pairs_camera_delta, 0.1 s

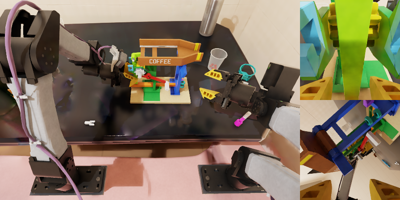R 179 -56 513, -76 -36 54, -23 92 30, 39. L -59 -97 637, 97 14 18, -1 82 -57, 37. Camera 547, 0 -57 -82

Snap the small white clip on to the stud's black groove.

R: position x=+0 y=+0 z=+0 rotation rx=+0.1 ry=+0.0 rz=+0.0 grip=+1 | L: position x=-8 y=+3 z=-4 rotation rx=+0.0 ry=-0.2 rz=+0.1 grip=+1
